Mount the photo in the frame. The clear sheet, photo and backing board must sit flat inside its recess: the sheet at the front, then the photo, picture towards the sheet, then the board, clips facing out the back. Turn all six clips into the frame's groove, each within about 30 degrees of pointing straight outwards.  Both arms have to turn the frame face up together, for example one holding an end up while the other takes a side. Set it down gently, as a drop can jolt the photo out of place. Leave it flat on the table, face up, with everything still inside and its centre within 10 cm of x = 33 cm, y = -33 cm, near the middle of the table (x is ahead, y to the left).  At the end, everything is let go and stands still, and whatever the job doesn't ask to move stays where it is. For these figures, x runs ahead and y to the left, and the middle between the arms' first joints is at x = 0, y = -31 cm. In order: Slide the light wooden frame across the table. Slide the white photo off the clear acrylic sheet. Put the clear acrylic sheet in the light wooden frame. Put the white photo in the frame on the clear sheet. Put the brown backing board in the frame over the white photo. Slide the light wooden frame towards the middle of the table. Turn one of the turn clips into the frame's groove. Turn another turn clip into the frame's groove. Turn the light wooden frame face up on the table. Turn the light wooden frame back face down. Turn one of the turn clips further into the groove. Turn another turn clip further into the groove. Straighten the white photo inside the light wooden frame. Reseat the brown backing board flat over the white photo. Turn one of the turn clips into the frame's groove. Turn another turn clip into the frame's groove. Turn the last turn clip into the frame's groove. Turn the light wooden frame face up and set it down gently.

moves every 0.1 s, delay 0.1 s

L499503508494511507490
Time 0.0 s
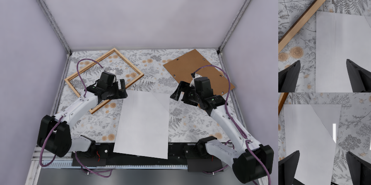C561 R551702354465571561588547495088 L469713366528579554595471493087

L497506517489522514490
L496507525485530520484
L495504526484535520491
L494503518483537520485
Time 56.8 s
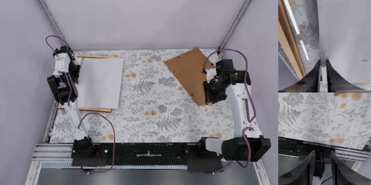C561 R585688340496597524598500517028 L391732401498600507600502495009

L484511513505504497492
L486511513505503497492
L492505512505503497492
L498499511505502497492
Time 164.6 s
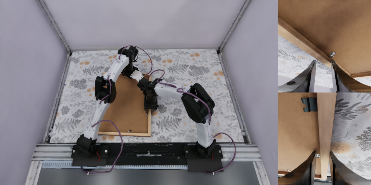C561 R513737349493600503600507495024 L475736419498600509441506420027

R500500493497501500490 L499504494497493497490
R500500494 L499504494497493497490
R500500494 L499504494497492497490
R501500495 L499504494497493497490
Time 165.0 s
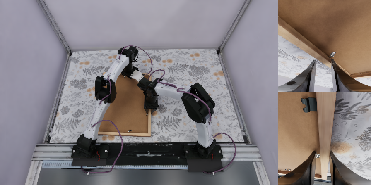C561 R513737349492600503600508495024 L475736419498600509441506420027

R501500496 L498504494497492497490
R501500496 L499504494497492497490
R501500496 L498504494497493497490
R502500496 L498504494497492497490
R502500497 L498504494497492497490
R502500498 L498504495497492497490
R501500498 L498504496498493498490
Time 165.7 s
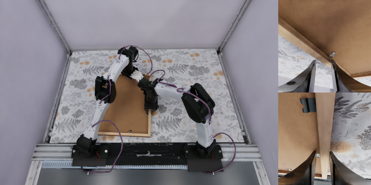C561 R513737349492600502599508494024 L475736418499600508441505420027

L498504496498492498490
L498504497498492498490
L498504498499492498490
L498504498499492498490
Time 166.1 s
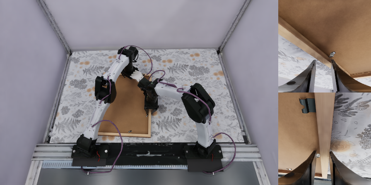C561 R513737348493600500600507493024 L476736417499600506441505420027

R499499502 L497504500500492499490
R499499502 L497504500500493499490
R499499502 L497504500500493499490
R499499502 L497504500500493499490
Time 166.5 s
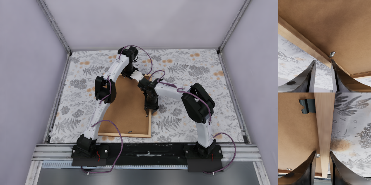C561 R513737348493600500600507493024 L476736417499600506441505420027

R499499502 L497504500500493499490
R499499502501500501514 L497505500500493499514
R499499502501500501513 L497504500500492499514
R499499502501499501512 L497504501500493499513
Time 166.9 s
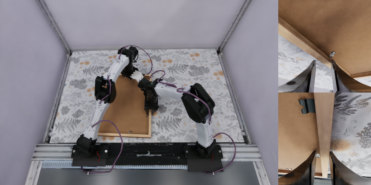C561 R515737346495600497600505493036 L474737416497600504440501420038

R493500508503499503500 L501500505502491496500
R488500513506499505500 L505495509505492495500
R488500513506499506500 L506495510505492495500
R488500513506499506500 L506495510505493495500
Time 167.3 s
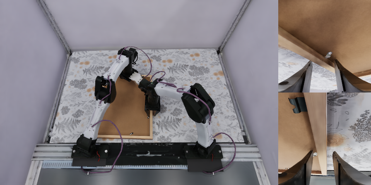C561 R516737345497600495600502493037 L473738415495600502441498419040

R489498509506499500511 L507491509508494494500
R491496505505500495511 L507487507510497494500
R493493501504501490520 L507481506513499493500
R493490498503501487512 L507474508516500492500
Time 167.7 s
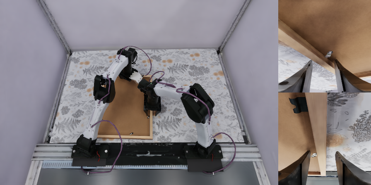C561 R516737344504600497600496496054 L472738414498600506445504416040

R496492500503503490509 L507475509515479490500
R497494502503503494500 L507475510513458487500
R498497504503504497500 L508476511512440485500
R496498506503503499500 L508476511511431483500
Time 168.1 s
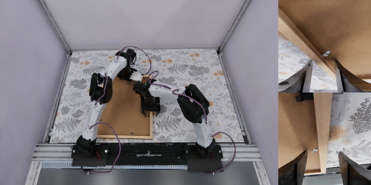C561 R516735342512599496599488496058 L472736414500599512470511405040

R493501507504503501500 L507481510509426483500
R491504508504503502500 L504489505506424483500
R491506507504502503500 L501492501504423483500
R491509507503502503500 L500492498503423483500
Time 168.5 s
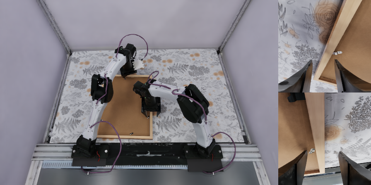C561 R517736342513599496599486495058 L472734417504598520539517410040

R491508506503501503500 L501488500503422484500
R492507505503501502500 L502486503505422484500
R493506505503501502500 L503486504505422485500
R493506505503501502500 L501489501504422485500
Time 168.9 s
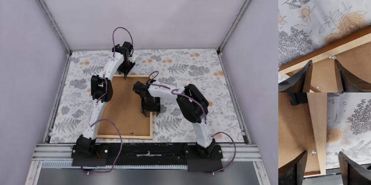C561 R516736343513599497599487494058 L471734416502598521591506459040

R493505505503501502500 L502487503505443490500
R493505505503501502500 L503486505505464494500
R493505505503501502500 L504481509508482498500
R494505504502501502500 L504478510509491499500
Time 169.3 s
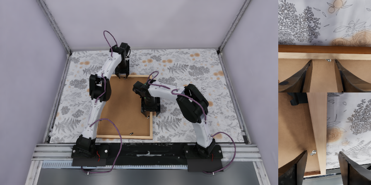C561 R516736343513599497599487494058 L470736413499598517600500506040

R495505504502501502500 L503478511509496500500
R495505504 L503479511509498500500
R495505503 L503479511509499501500
R496504503 L503480511509500501500
